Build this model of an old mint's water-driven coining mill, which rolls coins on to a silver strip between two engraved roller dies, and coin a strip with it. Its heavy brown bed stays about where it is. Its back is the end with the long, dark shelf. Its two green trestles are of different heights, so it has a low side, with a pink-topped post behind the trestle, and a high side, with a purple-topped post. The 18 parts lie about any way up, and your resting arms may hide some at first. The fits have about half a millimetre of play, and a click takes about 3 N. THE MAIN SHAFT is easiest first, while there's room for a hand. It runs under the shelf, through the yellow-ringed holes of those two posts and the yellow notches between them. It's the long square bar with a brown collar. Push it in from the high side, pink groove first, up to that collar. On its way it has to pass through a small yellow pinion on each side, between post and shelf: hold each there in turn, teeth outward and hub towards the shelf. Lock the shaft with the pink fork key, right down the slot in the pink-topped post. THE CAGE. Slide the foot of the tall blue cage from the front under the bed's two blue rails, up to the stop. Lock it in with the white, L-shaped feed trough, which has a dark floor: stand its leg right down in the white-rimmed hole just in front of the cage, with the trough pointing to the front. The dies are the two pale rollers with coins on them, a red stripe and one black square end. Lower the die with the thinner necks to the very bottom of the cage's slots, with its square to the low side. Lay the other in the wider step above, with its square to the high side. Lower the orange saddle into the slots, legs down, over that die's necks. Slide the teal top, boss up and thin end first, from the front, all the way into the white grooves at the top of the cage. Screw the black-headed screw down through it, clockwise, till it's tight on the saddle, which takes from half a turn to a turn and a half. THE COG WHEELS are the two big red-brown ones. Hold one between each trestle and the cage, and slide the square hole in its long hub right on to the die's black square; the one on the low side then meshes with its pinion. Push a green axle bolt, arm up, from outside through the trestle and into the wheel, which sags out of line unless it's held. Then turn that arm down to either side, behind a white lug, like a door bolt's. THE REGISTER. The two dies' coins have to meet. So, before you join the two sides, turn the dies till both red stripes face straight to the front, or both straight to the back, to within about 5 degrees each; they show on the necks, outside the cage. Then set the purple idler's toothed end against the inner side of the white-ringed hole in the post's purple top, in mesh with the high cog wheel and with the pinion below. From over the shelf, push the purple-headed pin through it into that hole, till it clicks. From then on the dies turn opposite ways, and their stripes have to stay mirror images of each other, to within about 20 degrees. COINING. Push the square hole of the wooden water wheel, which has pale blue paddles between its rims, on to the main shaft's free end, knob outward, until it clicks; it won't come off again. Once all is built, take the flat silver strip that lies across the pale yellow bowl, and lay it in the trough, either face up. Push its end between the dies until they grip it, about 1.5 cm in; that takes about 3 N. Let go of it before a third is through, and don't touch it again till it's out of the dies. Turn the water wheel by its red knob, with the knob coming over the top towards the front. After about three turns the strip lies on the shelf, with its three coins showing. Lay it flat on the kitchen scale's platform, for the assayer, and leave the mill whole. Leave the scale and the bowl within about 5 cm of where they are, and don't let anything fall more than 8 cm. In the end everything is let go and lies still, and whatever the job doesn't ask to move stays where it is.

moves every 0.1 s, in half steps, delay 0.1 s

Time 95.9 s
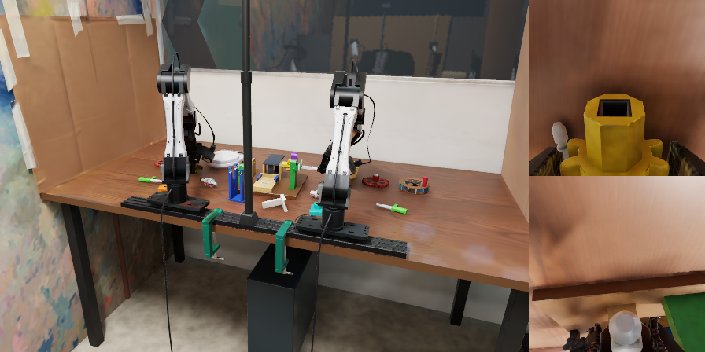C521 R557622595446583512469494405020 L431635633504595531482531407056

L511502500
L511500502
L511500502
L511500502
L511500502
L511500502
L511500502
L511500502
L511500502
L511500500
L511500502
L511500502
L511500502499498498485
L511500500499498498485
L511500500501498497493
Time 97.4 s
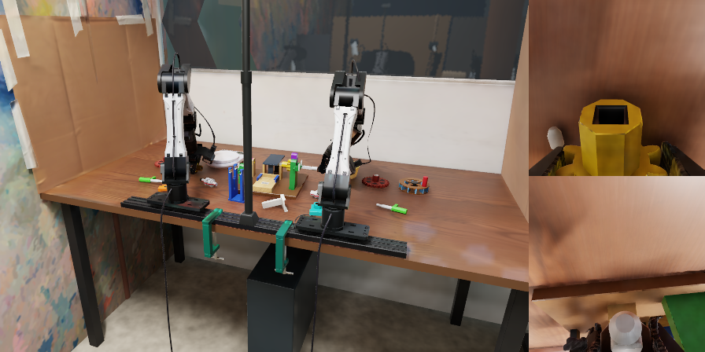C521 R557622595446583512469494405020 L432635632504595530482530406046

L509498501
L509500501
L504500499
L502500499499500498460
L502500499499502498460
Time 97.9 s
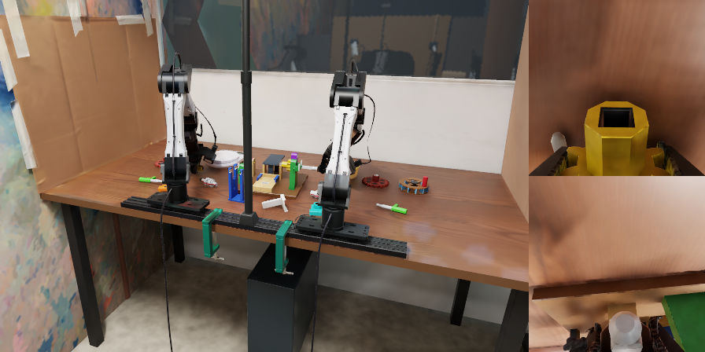C521 R557622595446583512469494405020 L433635633504595531483531406044

L502500499499502498460
L502500499499502498460
L502500499499502498460
hold
hold
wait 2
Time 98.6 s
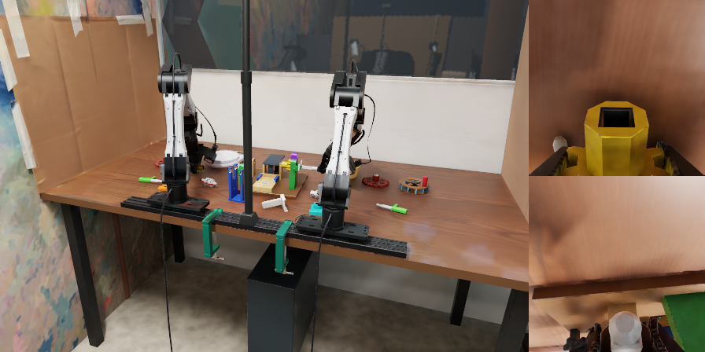C521 R557622595446583512469494405020 L433635633506595531483531407044

hold
hold
hold
R498500501 L497470499
R496500499 L498440501
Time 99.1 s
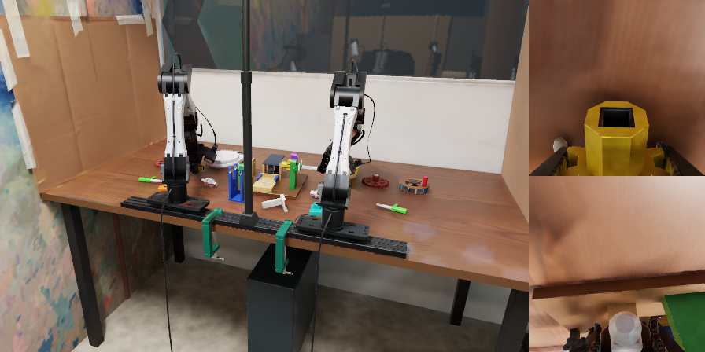C521 R557622595446583512469494405020 L433635632506595530482530406044

R496500499 L510414505503500501490
R496500499 L522390520511500500490
R496500499 L529386532517500500490
R496500499 L545402524513498500490
L559420511506496500490
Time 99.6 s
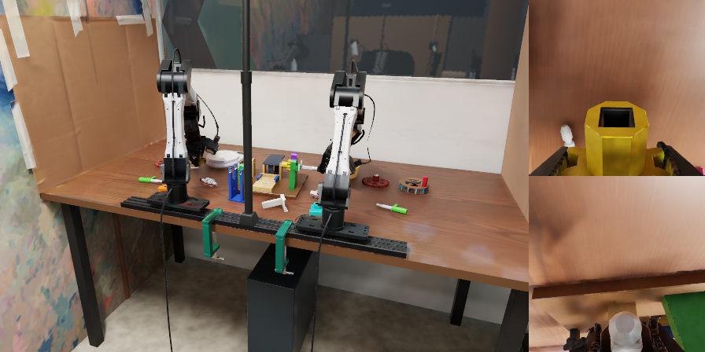C521 R557622595446583512469494405020 L437625628507597522480523405044

L569428503504496499490
L547438513508494499490
L547440513508492499490
L558442507506494500490
L573440501504496501490
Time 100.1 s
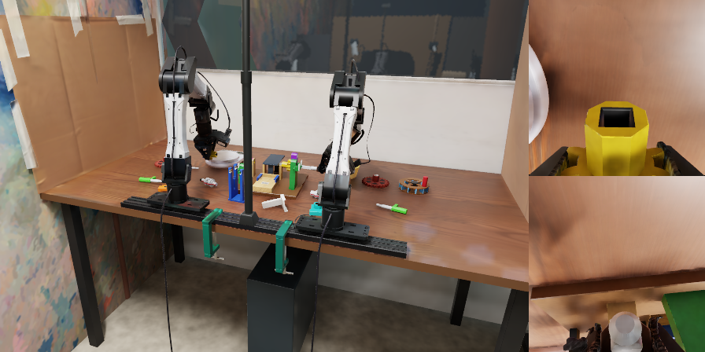C521 R557622595446583512469494405020 L450618625508599515477516404044

L554448508506494500490
L554452508506492500490
L558454502503492503490
L574454499499496504490
L555466506503494501490
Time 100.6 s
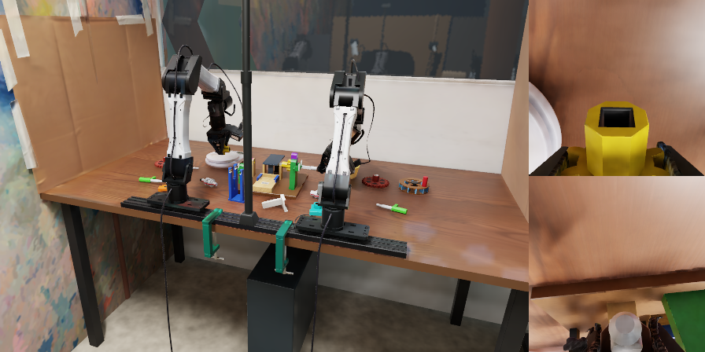C521 R557622595446583512469494405020 L464611621507599510473511404044

L553472506501492504490
L559468498499492504490
L576462498499494504490
L558468502503494503490
L558472502503492503490
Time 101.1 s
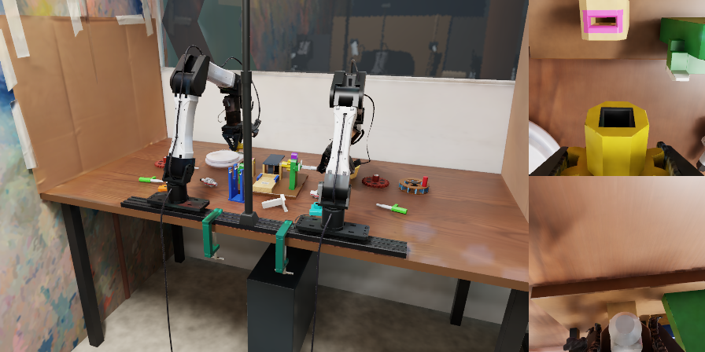C521 R557622595446583512469494405020 L478607617505600504470505405044

L563474497500492506490
L571472498500492506490
L556478503504492505490
L543492506506490504490
L532504506504492505490
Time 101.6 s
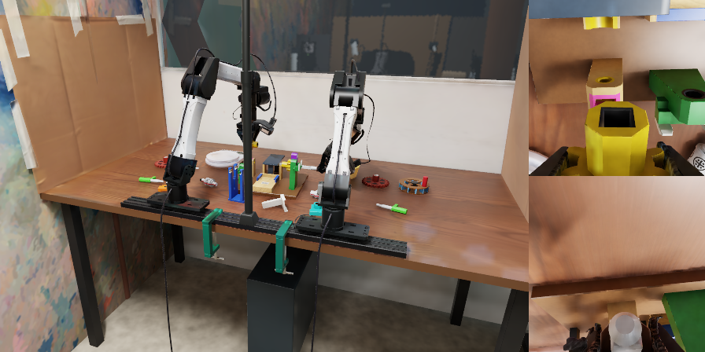C521 R557622595446583512469494405020 L490605613501600499469499405044

L529510504504492505490
L527510503504494505490
L524502506505494502490
L516500514507492502490
L510502516508492499490
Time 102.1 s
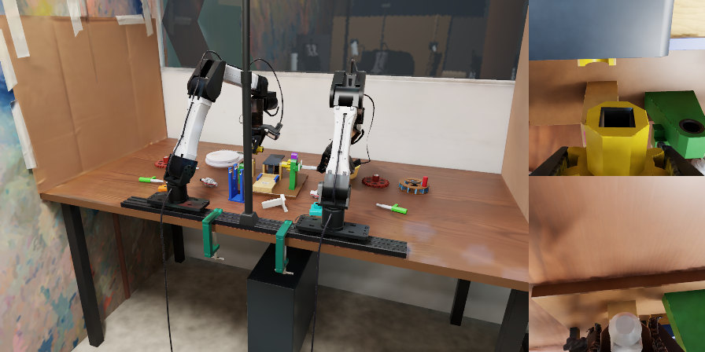C521 R557622595446583512469494405020 L495609612497600496470495405044

L509504518510494498490
L505508515508494499490
L504512511506494500490
L500514506505494502490
L498510505505496502490
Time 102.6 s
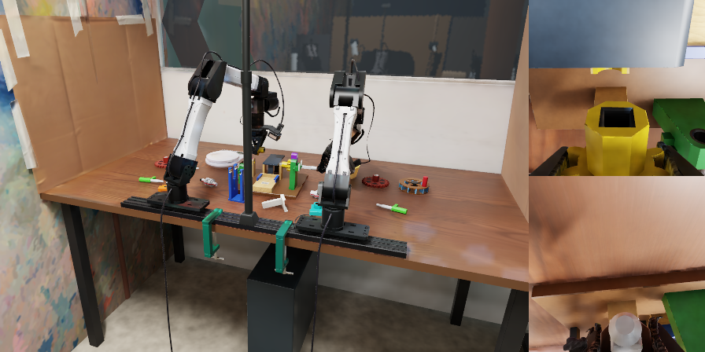C521 R557622595446583513469494405020 L496610613499600498472498404044

L498508505503496503490
L498504505503496503490
L498504507505496502490
L498502507505496502490
L499502504
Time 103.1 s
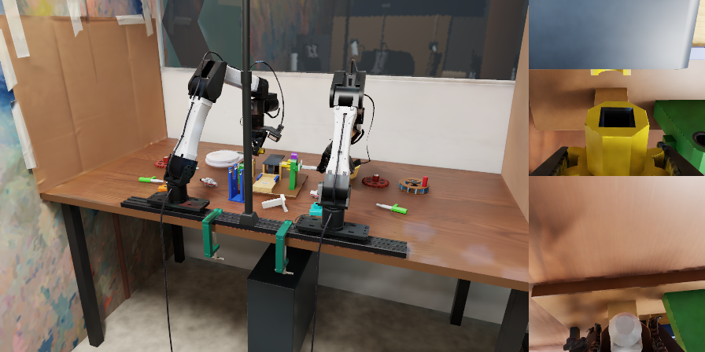C521 R557622595446583513469494405020 L496611613498600499472498404044

hold
hold
hold
hold
hold
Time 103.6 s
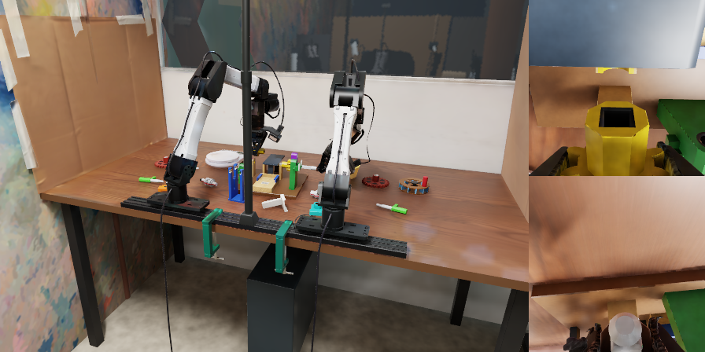C521 R557622595446583513469494405020 L496611614497600500474499404044

R497502499 L497506499499500504490
R493500498500498500490 L493514498499500509490
R491500499 L493522498499500509490
R489500500 L494528500
R489500498 L497526503501500502490
R490500497 L499522504
R491500499 L499512503
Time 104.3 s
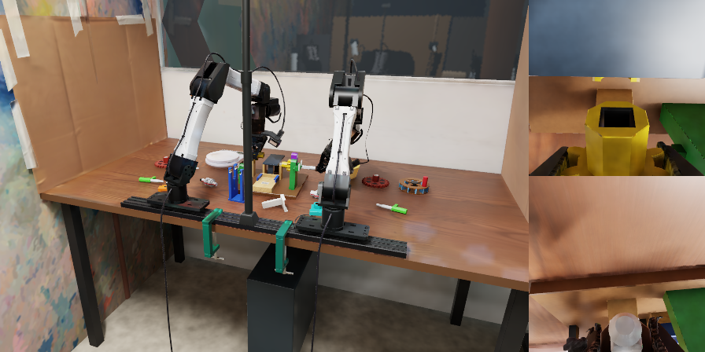C521 R556622596445583513470495405020 L495615614494600501474499404044

R489500500 L498508501
R492500501500500500490 L491508503
R494500502 L485510505
L485510505
L488508507502500499490
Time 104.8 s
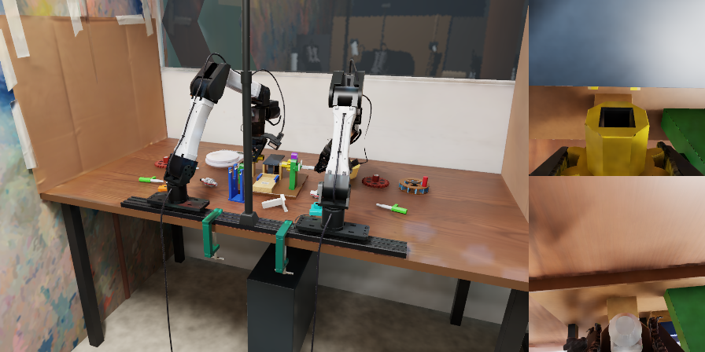C521 R555622596445582513470495405020 L495618614493600500474499404044

L488502509
L488498507
L490494508
L490492508
L488502507
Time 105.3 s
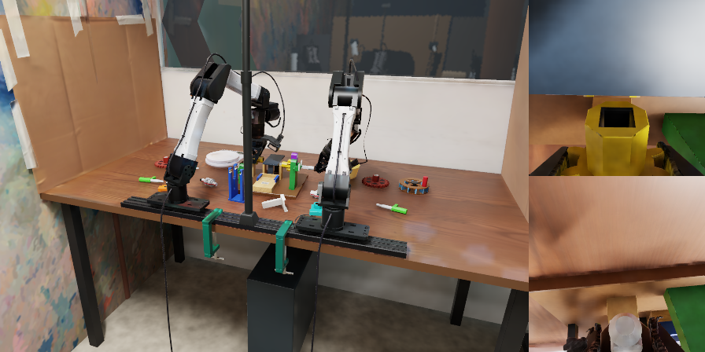C521 R554622596445582513469495405020 L495619613494600501474499404044

L487510505498502501490
L488508502
L489510504
L489514504
L487516505498500501490
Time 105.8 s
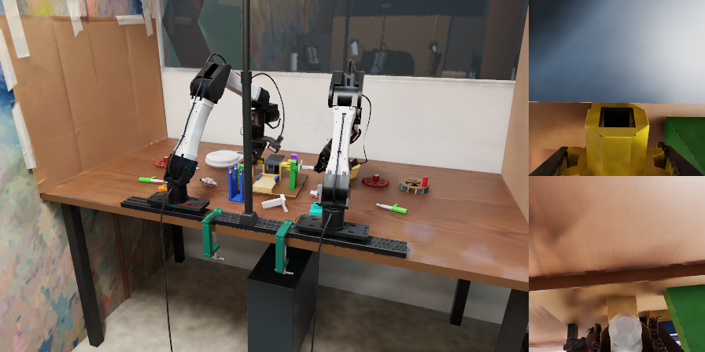C521 R554622596445582513469494405020 L495621613494600501473499404044

L488516507500498500490
L494516506499500496490
L499512504497500492490
L499508503498500494490
L496504501
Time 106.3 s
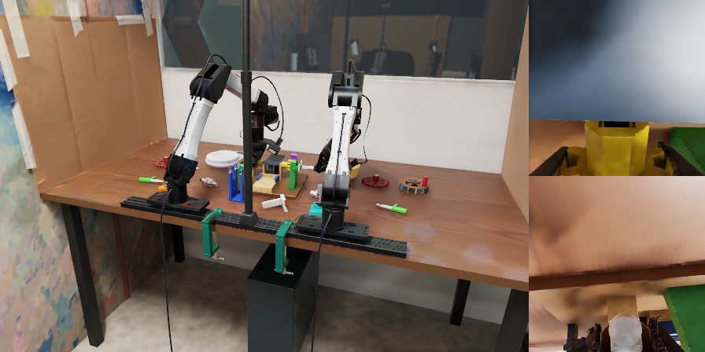C521 R554622596445582513469494405020 L495623614496600501474500403044

hold
hold
hold
hold
hold
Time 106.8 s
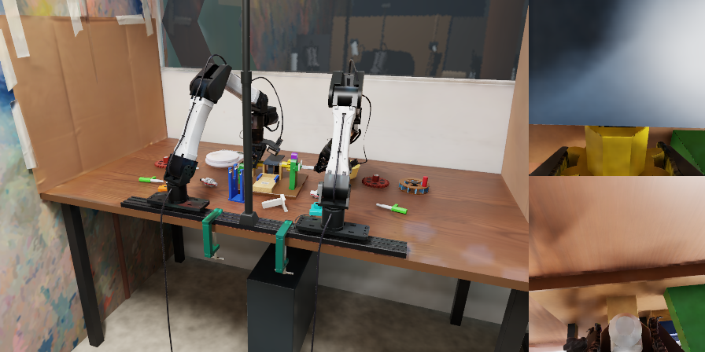C521 R554622596445582513469494405020 L495624614497600501474500403044

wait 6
L499496503
L499494503501500504490
L499496503
L502496506
R496500499492500503490 L502494506
R493500498486498507490 L502496506
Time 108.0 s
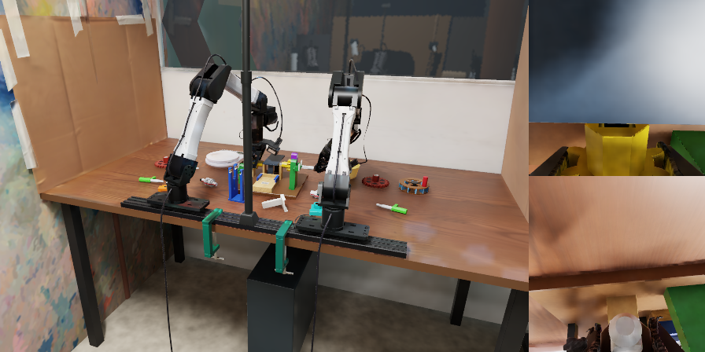C521 R554622596445582513469494405020 L495624614498600500473499404044

R489500504494498506490 L502496506
R486508507505500507490 L502496506
R484508508514500503490 L502496506
R481508505522500501490 L502496506
R485506499513502500490 L501498504
